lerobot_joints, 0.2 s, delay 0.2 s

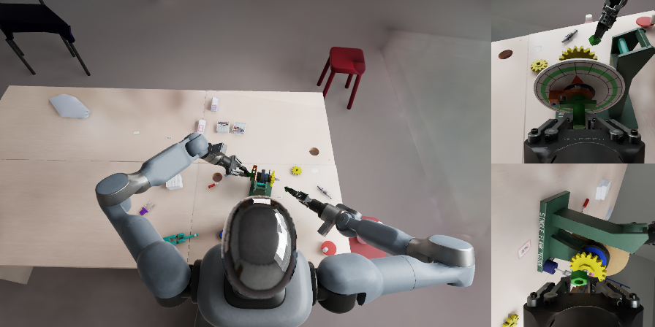R joints -4 13 -75 107 -51 -4 30, 440 -163 117, 63 73 -26, -9 40 91, 23. L joints -16 -48 61 -80 -38 7 55, 513 17 117, -3 -70 -71, -98 17 -12, 18. Camera -116 27 1247, 52 0 -85, 2 -100 1
{"right_j1.pos": -4.3, "right_j2.pos": 12.6, "right_j3.pos": -74.6, "right_j4.pos": 107.0, "right_j5.pos": -50.6, "right_j6.pos": -3.8, "right_j7.pos": 29.6, "right_grip.pos": 23, "left_j1.pos": -15.8, "left_j2.pos": -48.0, "left_j3.pos": 60.9, "left_j4.pos": -79.5, "left_j5.pos": -38.3, "left_j6.pos": 6.9, "left_j7.pos": 55.4, "left_grip.pos": 17}

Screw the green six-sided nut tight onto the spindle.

{"right_j1.pos": -7.7, "right_j2.pos": 16.7, "right_j3.pos": -73.5, "right_j4.pos": 107.0, "right_j5.pos": -34.0, "right_j6.pos": -6.8, "right_j7.pos": 32.4, "right_grip.pos": 0, "left_j1.pos": -15.8, "left_j2.pos": -48.0, "left_j3.pos": 60.9, "left_j4.pos": -79.5, "left_j5.pos": -38.3, "left_j6.pos": 6.9, "left_j7.pos": 55.4, "left_grip.pos": 0}
